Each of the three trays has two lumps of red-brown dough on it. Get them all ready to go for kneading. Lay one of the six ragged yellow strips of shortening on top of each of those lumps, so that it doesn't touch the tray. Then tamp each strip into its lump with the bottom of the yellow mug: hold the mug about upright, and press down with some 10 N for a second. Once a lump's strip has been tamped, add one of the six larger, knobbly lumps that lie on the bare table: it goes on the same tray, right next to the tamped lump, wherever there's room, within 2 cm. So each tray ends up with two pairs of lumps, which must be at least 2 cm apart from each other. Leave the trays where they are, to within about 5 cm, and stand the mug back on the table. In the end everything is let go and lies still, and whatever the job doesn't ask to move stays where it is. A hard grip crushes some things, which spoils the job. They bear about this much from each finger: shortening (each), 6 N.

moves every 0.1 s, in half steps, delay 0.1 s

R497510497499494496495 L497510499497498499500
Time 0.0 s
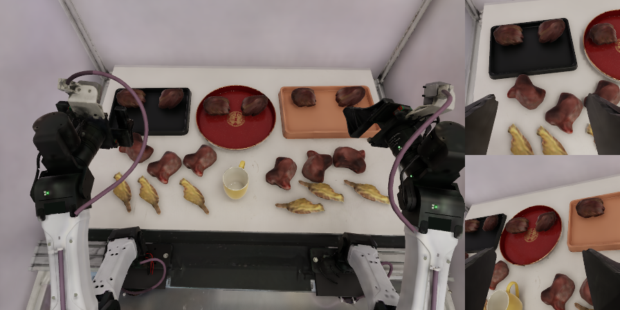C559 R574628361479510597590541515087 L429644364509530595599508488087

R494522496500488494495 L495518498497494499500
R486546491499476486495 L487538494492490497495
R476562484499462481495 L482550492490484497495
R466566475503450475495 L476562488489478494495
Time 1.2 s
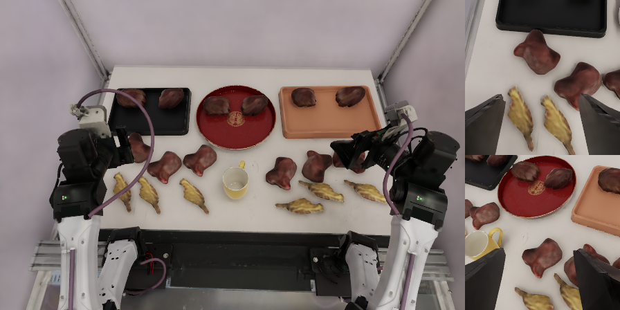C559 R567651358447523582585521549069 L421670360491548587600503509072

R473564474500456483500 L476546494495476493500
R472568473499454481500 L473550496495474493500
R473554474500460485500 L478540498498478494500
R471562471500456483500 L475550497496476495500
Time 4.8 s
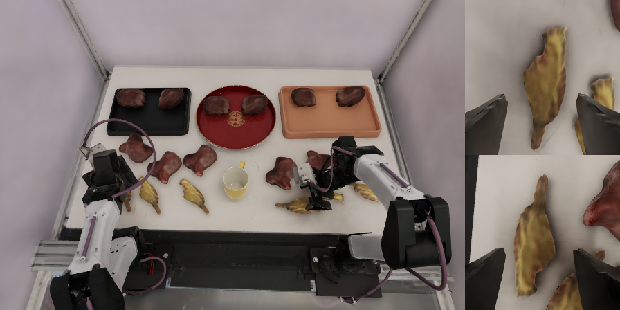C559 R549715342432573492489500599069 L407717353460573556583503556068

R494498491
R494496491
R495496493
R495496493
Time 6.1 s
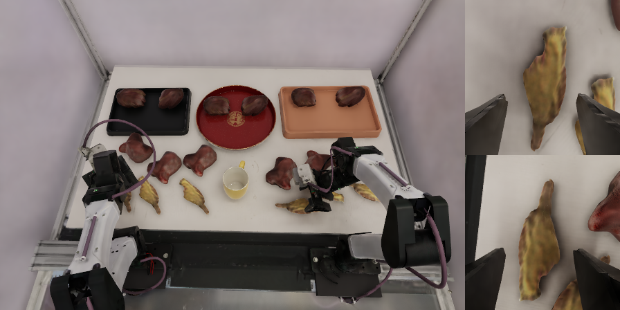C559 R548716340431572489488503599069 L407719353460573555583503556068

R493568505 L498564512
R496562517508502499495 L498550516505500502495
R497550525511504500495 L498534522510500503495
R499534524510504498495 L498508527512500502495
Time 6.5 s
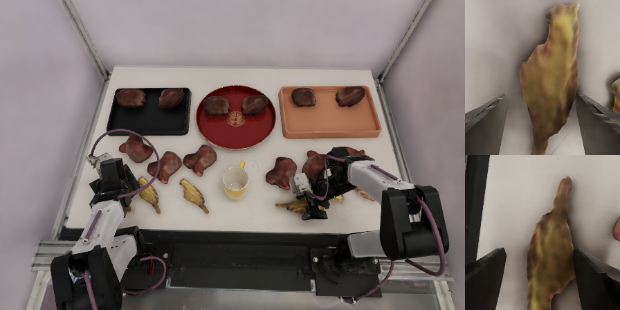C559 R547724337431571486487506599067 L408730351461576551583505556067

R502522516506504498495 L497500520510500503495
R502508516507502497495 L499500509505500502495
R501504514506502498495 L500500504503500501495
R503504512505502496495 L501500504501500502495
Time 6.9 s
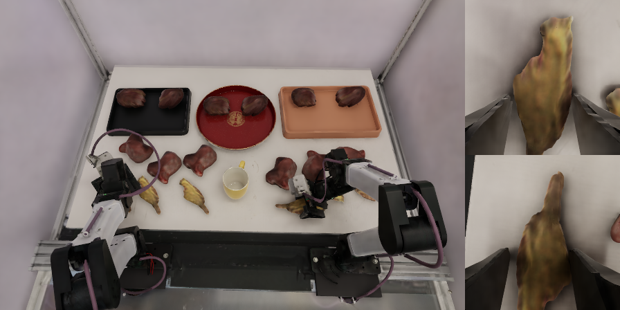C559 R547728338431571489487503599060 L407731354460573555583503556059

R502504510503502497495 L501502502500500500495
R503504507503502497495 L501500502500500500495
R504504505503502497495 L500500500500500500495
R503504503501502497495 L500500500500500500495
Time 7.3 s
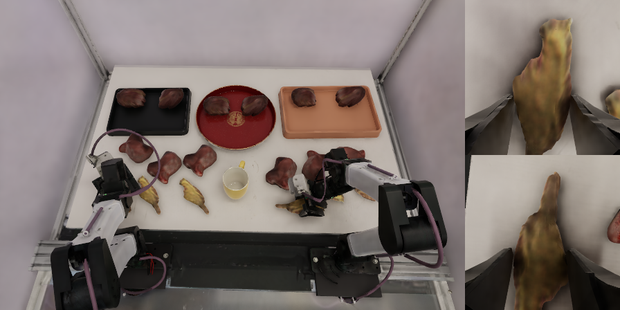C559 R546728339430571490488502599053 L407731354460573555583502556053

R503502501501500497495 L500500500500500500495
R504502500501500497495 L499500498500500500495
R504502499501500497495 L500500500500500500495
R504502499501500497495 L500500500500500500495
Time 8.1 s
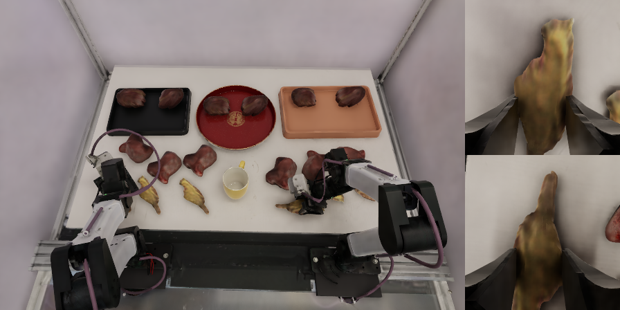C559 R546729340431571491488502599043 L407731354460573555582503557044

R495412519500506500500 L499418509498500501495
R484414545501512502500 L496414538502498499509
R477428561497518503500 L493426559502496499500
R474448569495522504500 L493448563
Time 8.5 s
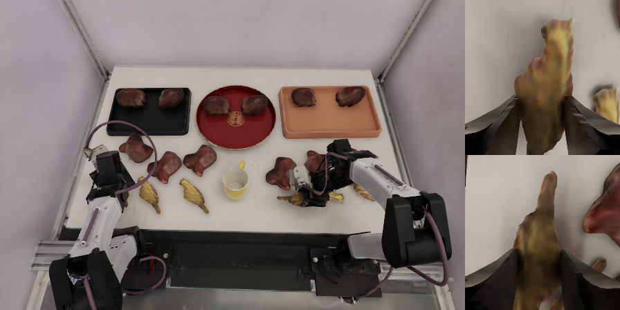C559 R546719344432573495491499600040 L406721356459573555582502557041

R473462578493526503500 L492462572498494501500
R471466589495526504500 L490458584503494501500
R468466603501528504500 L489448597510492503500
R473470588504522505500 L489450584512494504500
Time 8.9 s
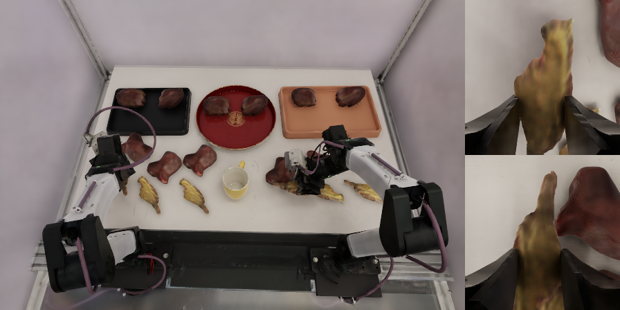C559 R544715353432574498502504600040 L406720365460577549581506558041

R472470591507522506500 L489454586514492503500
R470472598507522506500 L488456589514492503500
R465470613509524505500 L488452604514492503500
R470470598510520504500 L491454590514494503500
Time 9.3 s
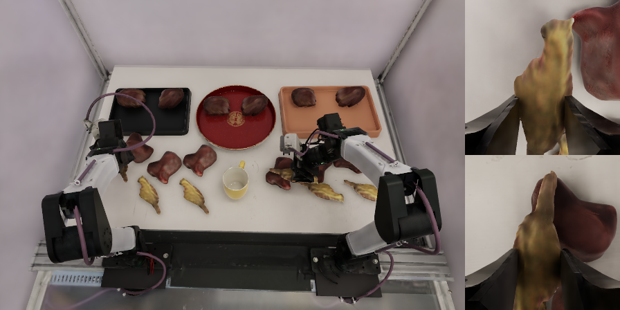C559 R541713364433574504513506599040 L404718375458577548580506560041

R470470598510520504500 L491456590514494503500
R469470601509522505500 L489458591514494503500
R464470616509524505500 L488458604512492504500
R470472598511520506500 L491462585512494502500
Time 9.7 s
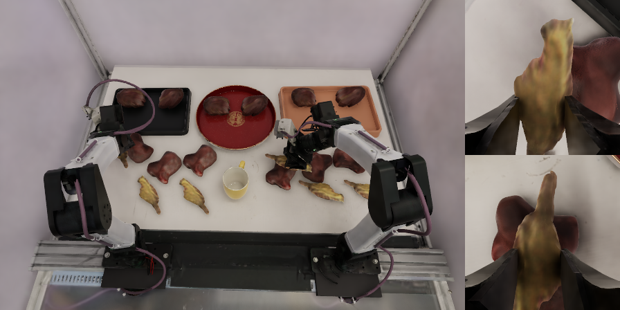C559 R538712374434574510521506598040 L403716385457576548579505562041

R470472598511520506500 L493462585510494503500
R469470601511520506500 L492464583510494503500
R465470617513524506500 L489464597508492503500
R469470601513518506500 L494470576508494503500
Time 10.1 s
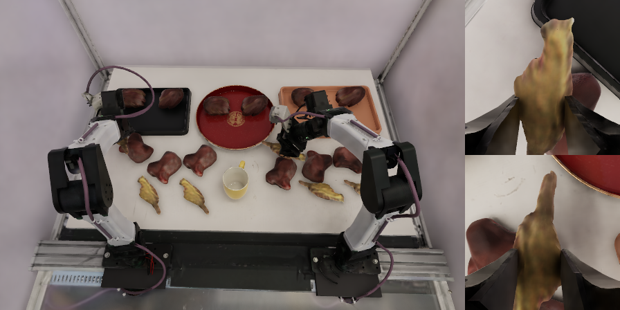C559 R535711387436575517532506594040 L401714399455575549577504564041

R471472600513520506500 L494472571505494502500
R469470605512520504500 L492472572505494502500
R464470620513524506500 L491468590505492502500
R469470601513518506500 L493472574505494502500
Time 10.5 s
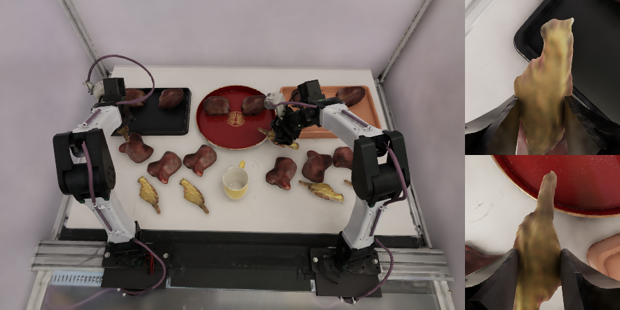C559 R532711399438575524542506591040 L399713410454574548576504565041

R472472597513520506500 L495476569503494501500
R471470600513522506500 L495476569503494501500
R465470617513524506500 L492474587503492503500
R470472598513520506500 L495476569505494502500
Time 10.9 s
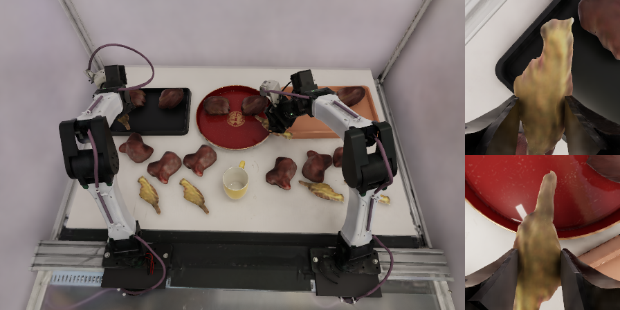C559 R529711411441575530551505586040 L398712422453574548574504567041

R472474597512520504500 L496482564503494501500
R472476597510522504500 L497482564501494502500
R467472612512524504500 L493476585503492503500
R473478588510518504500 L496480566503494503500
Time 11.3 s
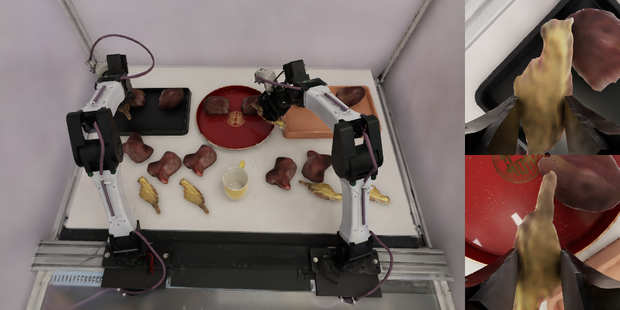C559 R526710422444575536558504582040 L397713431452574547573503568041

R478484575508518503500 L499486550501494502500
R483486565505516502500 L500488539498494501500
R483482569508516503500 L499480546501494502500
R482484563508514503500 L499482541
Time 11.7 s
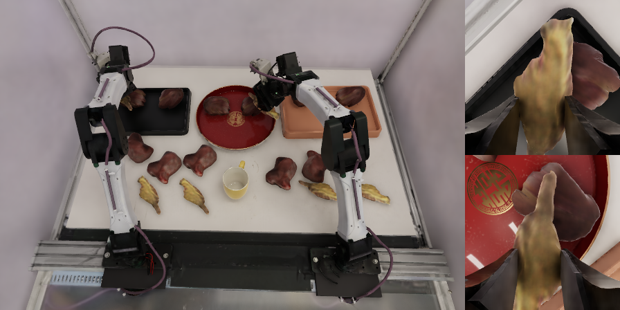C559 R524710434448574542565503576040 L395714441451574547571503570041

R485484549505512502500 L502486527
R488482539505508502500 L502486516
R488482535508506503500 L503484514
R488486530508506503500 L503484514
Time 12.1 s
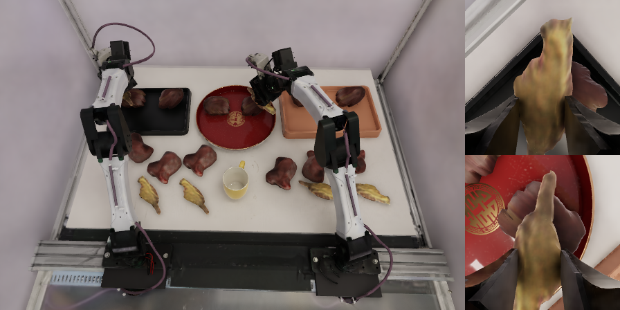C559 R522711441451574545570503572040 L394715447451574546571503571041

R489488532508506503500 L502484516503496503500
R486486536510506503500 L503486518503496503500
R487486538510506503500 L502488516
R487484533510504503500 L504484516
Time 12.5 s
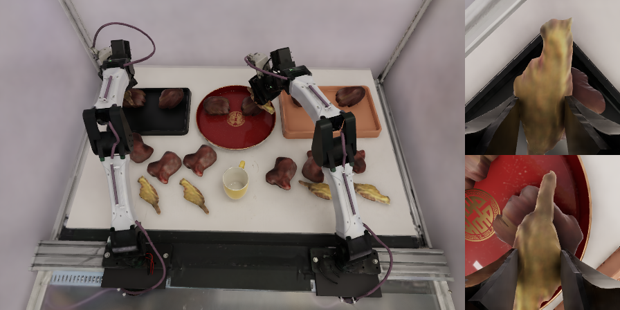C559 R522713443452575546572503570040 L394716449450574545570504571041

R490480528510502504500 L506482509
R492478523510502504500 L505476507
R493476520510500504500 L506476504
R493476520510500504500 L506476504
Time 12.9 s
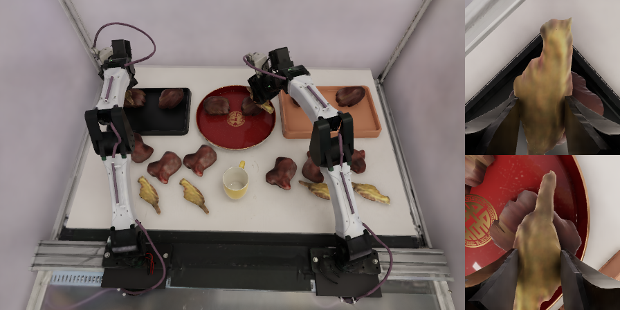C559 R521714444453575546573503569040 L394717450450574545570504571041

R493476520510500504500 L504476505
R493476520510500504500 L505478507
R492478518510500503500 L502484506
R495486515508500503500 L501492502
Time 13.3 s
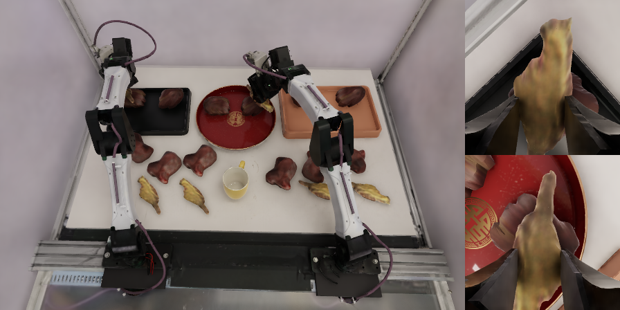C559 R521712445452574548573503568040 L395714451449573546570504572041

R496494510 L499504496
R498502505 L499506496
R499504503 L499506498
R500506500 L499506498
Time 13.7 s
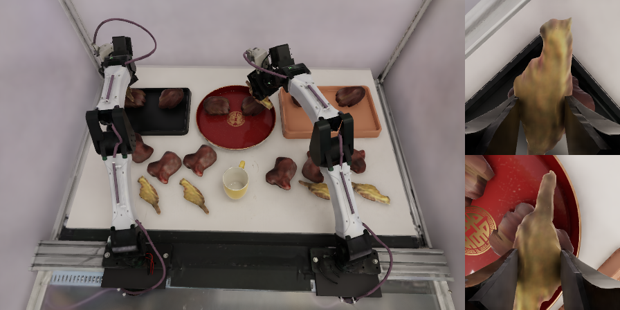C559 R520710447452572550573501568040 L395713451449572546569503572041

R501506497 L499506498
L499506498
L499506498
L499506498
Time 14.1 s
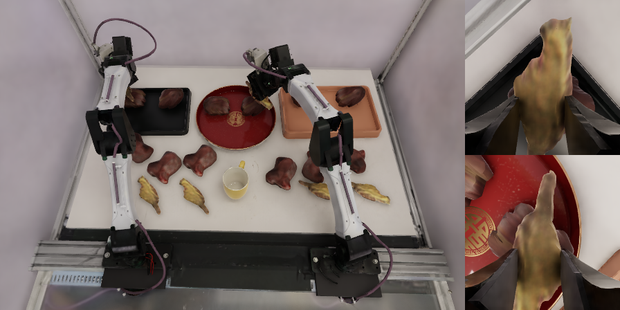C559 R520711447452572550573501568040 L395713451449572546569503572041

L499506498
R501502497 L499506498
L499504498
hold
hold
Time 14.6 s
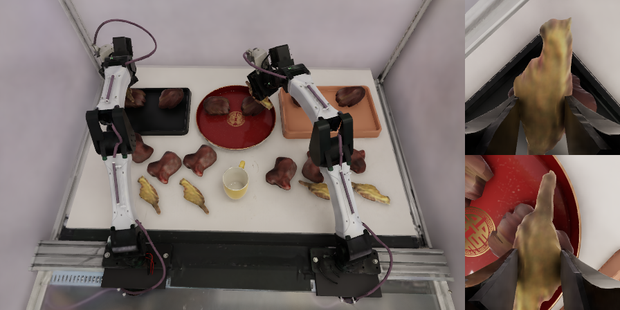C559 R520710447452572550573501568040 L395714451449573545569504572041

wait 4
R500510500499502498500 L505508496
R499520503499506498500 L510516492
R500528504 L509520494
R498530505 L508510499504502499495
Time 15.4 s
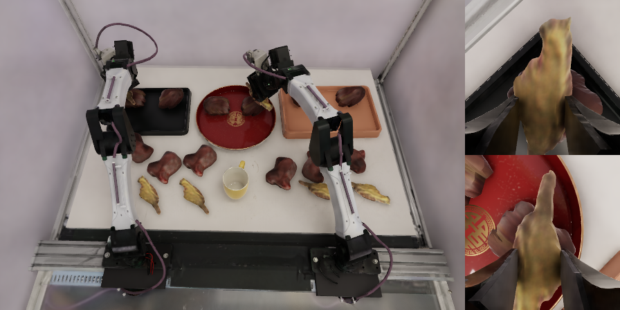C559 R520713446452573549573502568040 L395717450449573545569505572042

R497518508 L508510499501502497495
R497508510 L508510499
R499506507504502499528 L508508499499502498526
R500508504503502497528 L508510499499502498526
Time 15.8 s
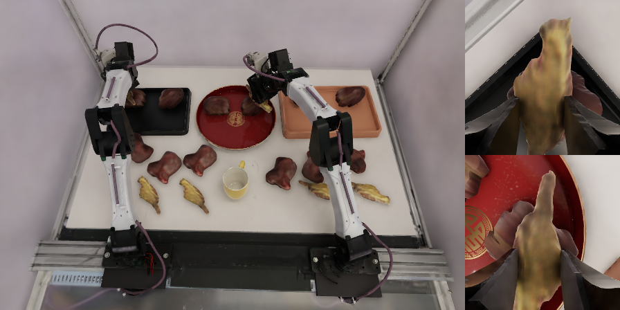C559 R520715447452572550574503567043 L395717450448572546569504572043

R499508503501502497521 L509510496497502497521
R500506500 L514512499498506494500
R498486501 L516494498498506494500
R501472502 L514478499498506494500
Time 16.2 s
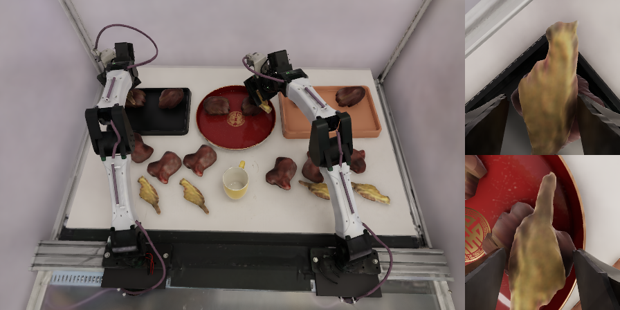C559 R520716447453572551574502567068 L394717450446571545568505573065

R502444499503500501500 L514446499500506496500
R504418499505498502500 L514416499503506497500
R516400474502496499500 L514384486504504499500
R527382450499494498500 L513360473507502501500
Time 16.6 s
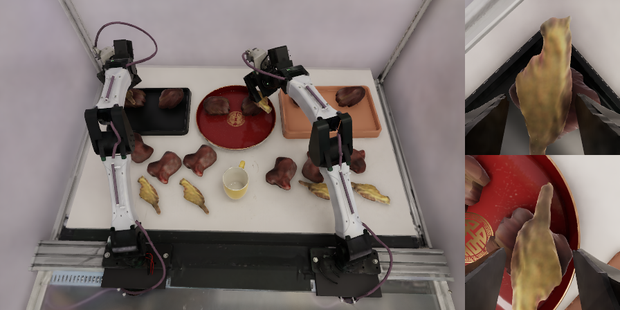C559 R520710448453571552574500567068 L395714450449573546570503572066

R540388428497492499500 L522374446503502501500
R546388417499490498500 L528384424
R552406410497490499500 L532392412503502501500
R539436437498490501500 L522410437505502502500
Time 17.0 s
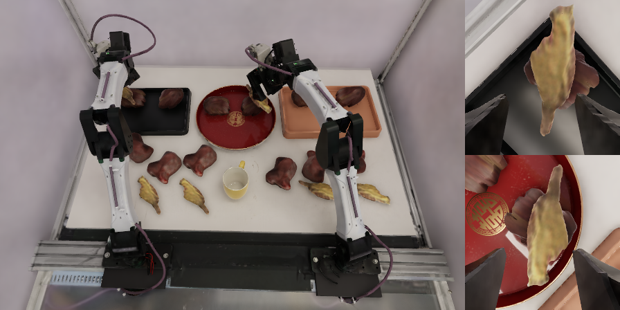C559 R523699439453573550573500568068 L399703442451575544571505570066

R544464437498492501500 L520432447510500503500
R546482432496490501500 L520458438507500501500
R551486417496490501500 L526474419
R537462447506490504500 L520456447510500503500
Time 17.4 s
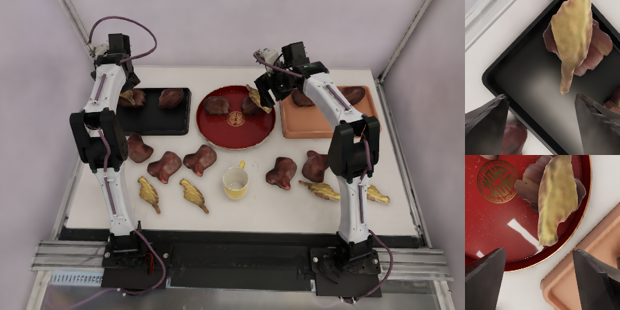C559 R529698427453576545572503570068 L402699430452577542572507569066

R533450452513490506500 L519440456519500503500
R534454450513490506500 L518444454519500505500
R541472430509488505500 L522464431515498505500
R536472449506490504500 L517462450513498506500
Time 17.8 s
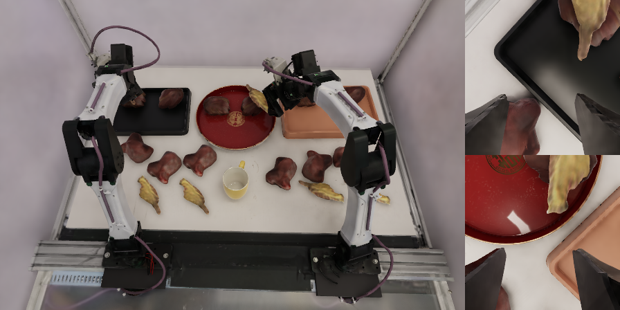C559 R534697418453576544570503571068 L407698418453577543573507568066

R535474452509490505500 L514462455515498505500
R533480448509490505500 L511466452516496507500
R541494425504488505500 L513480430511496506500
R532486446506490504500 L509472447511496506500
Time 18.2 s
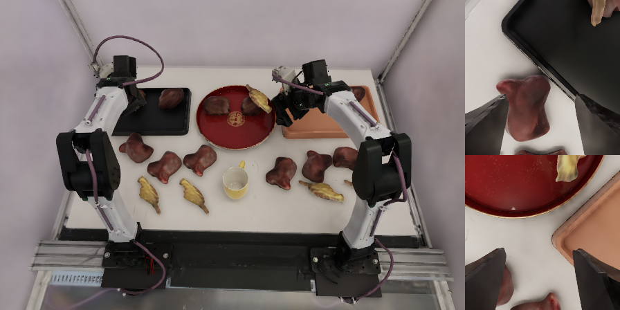C559 R540698408452576543568502573068 L411699408455577544574506567066

R530482451509490505500 L509468451516496507500
R529488448509488505500 L508474449516494507500
R538500429504488505500 L512490428512494508500
R532494446504490505500 L508482449510494509500
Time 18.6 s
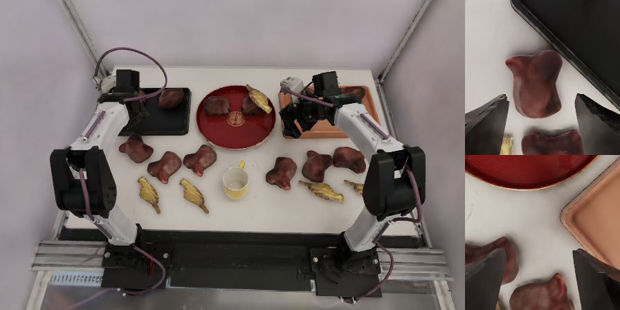C559 R545699399451576542567502574068 L415700397456577546575504566066

R529492449507490506500 L507482452512494508500
R529498443506488504500 L505486448512494508500
R535510426501488504500 L510500427507494508500
R529502443502488506500 L504490447507494508500
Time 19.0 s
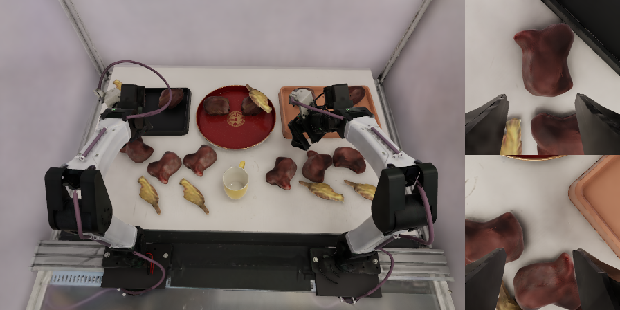C559 R551701390450576541565501576068 L418702386456577547576504565066

R527502444502488506500 L506490450509494507500
R527510438501488504500 L505500442507494508500
R532522418498486505500 L512514422503494507500
R523514435500488504500 L505500442506494509500
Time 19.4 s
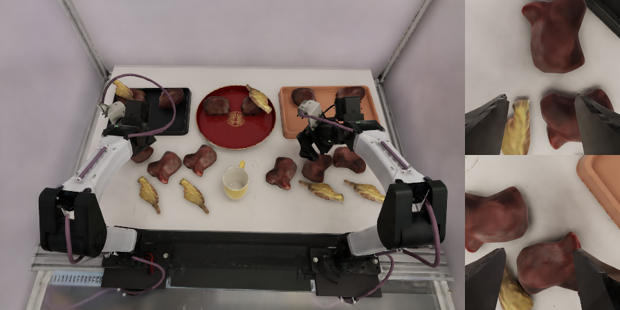C559 R556703382450576541564500577068 L422704377457576549577503564066

R523512435498488505500 L504500445506492509500
R524518430498486505500 L503510438504492509500
R529528415495486504500 L507524422501492508500
R523522428494488507500 L500514435501492508500
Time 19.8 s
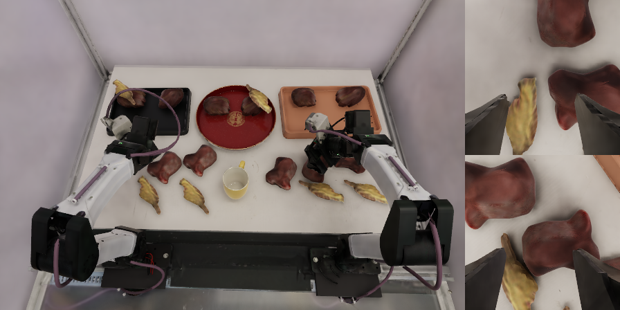C559 R562706374449575541562498579068 L426707367458575551578502562066

R515520436494488507500 L496512446504490509500
R509518442494488507500 L493512455504490509500
R509522441494488507500 L493518455502492510500
R506518446494490507500 L491514461502492510500
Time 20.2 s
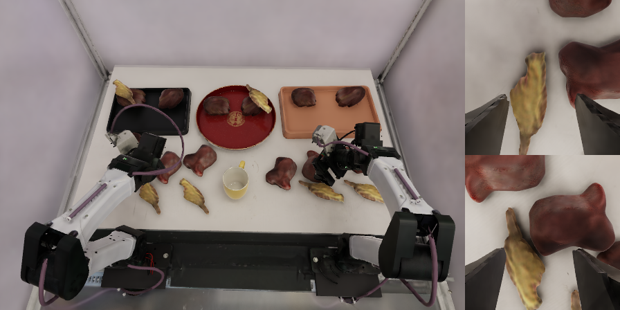C559 R566709367449576540560498580068 L429711360458575551578501562066

R503514454495490509500 L487506468502490510500
R497508460495490509500 L487500477502490510500
R494508464493492509500 L484502483503492512500
R491508467493492509500 L482502488503492512500
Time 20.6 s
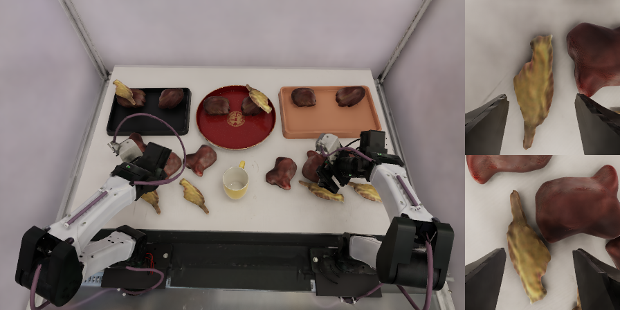C559 R569713362449577539559497581068 L430715354459576551578501562066

R494510468493492509500 L482506488503494512500
R494512468493494509500 L484502491504494511500
R494512468494494511500 L484502493504494511500
R492510469494494511500 L486498497506494510500
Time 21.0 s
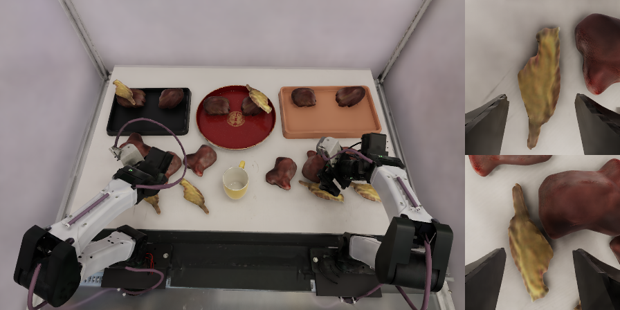C559 R570714361449577538558497582068 L430718351458576549578503563066

R490504474496494510500 L486492501506494510500
R487498479496494510500 L484490504506494510500
R486496480496496510500 L483486507506494509500
R486496482496496510500 L483486507506496509500
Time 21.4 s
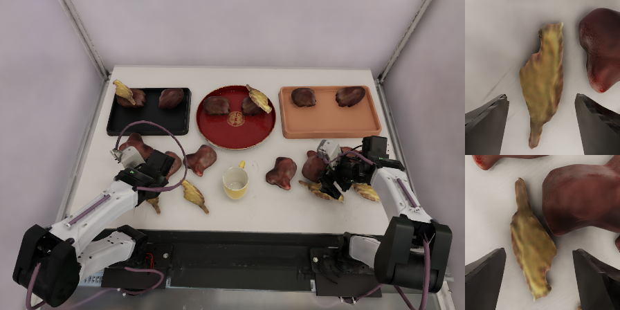C559 R570716359449577538557498582068 L430719351457576549578503563066

R486496480494496511500 L483486507506496510500
R489498483495496509500 L485486506506496510500
R492498486494498507500 L487488505504496509500
R494500491 L489490504503496507500
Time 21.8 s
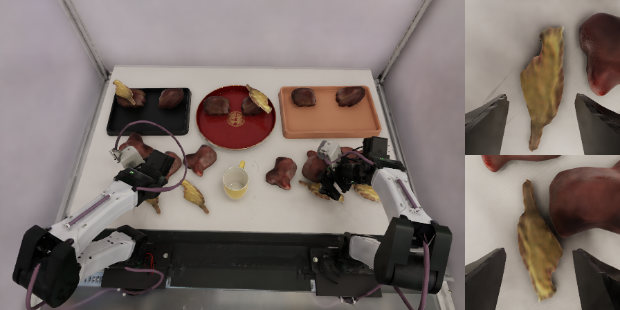C559 R569715358446576536556500583068 L430718351456574550577503564066

R499500496 L494494502
L496494501
hold
hold
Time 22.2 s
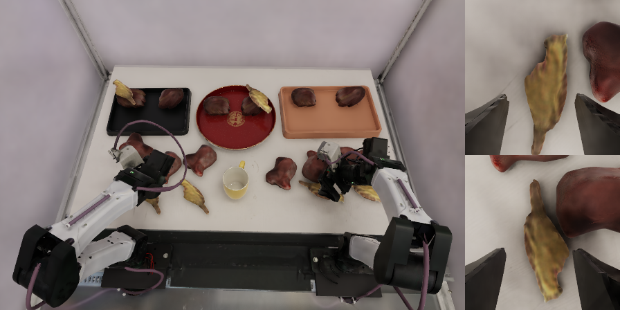C559 R568715357444575535555503583068 L428717351453572550576505565066

L503498501
L503498501
L503496503
L503496503
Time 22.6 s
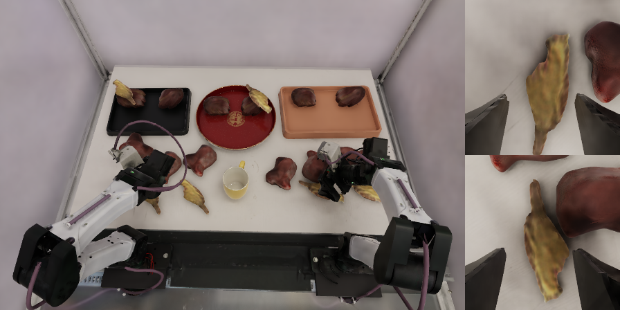C559 R568715357444575535555503583068 L428718351452572550576505565066

L503496503
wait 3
R503516507 L506518500
R506534510502502499500 L511536500
R506558510 L511558500
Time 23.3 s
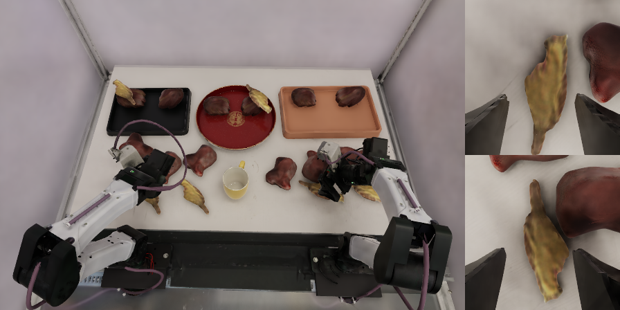C559 R568716357444575535555503583068 L429717352453572550576504565066

R505574507 L506578498
R503568507504502499495 L500578494500500500495
R503552514507502497495 L502562499504500499495
R504528516510502498495 L505536507507500495495
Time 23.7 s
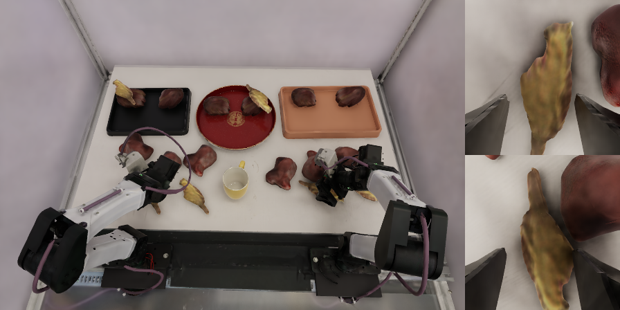C559 R569725356444576533556506583067 L429726350452573548576508565065

R502518510506502498495 L505522507507500495495
R501508508504502499495 L501516502506500498495
R500506504502502499495 L496516495502500499495
R502508499500502500495 L496516495500500500495
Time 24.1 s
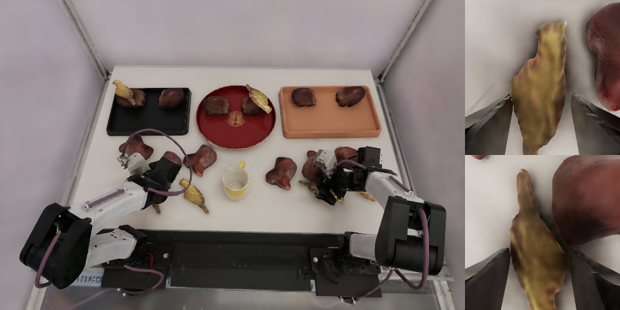C559 R569728358445575536556501583059 L430729352453573550576505565057

R501508497498502501495 L498514494500500500495
R501508497498502501495 L499512496502500499495
R500504500498502501495 L499506498502500499495
R500502500500502500495 L500504500502500499495
